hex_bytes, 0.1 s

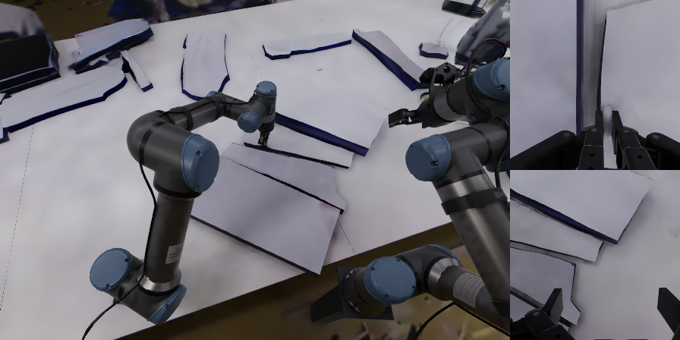R 428 571 526, 0 88 47, 100 2 -2, 88. L 36 942 759, 0 100 1, 29 -1 96, 9. Camera 985, -1 84 55, 100 1 0

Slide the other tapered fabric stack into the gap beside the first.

8008008008008008000007E77FE7FC800800800FFF
